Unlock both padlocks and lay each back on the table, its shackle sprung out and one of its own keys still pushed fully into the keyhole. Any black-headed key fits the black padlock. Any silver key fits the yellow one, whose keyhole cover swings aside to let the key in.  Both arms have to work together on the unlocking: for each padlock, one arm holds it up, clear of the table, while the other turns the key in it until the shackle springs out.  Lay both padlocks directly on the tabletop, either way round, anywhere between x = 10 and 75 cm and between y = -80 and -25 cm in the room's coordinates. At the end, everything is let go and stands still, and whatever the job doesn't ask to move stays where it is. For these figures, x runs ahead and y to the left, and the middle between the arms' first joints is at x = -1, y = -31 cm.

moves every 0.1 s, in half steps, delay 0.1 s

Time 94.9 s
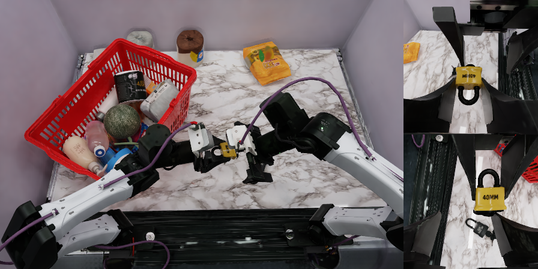C561 R525679326425566493481489597096 L519673334597508521520509403044

R501494486 L500502504
R499494488 L500502506
R496494490 L500502506
R494494490 L500502508
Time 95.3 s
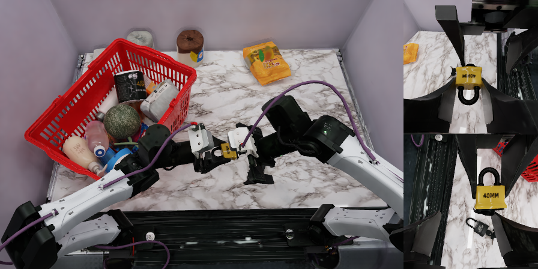C561 R526679325425566494481488597096 L520673333598508520519509402044

R494494492 L500502508
R494494492 L500502508
R496496492 L500502508
R496496492 L500502508
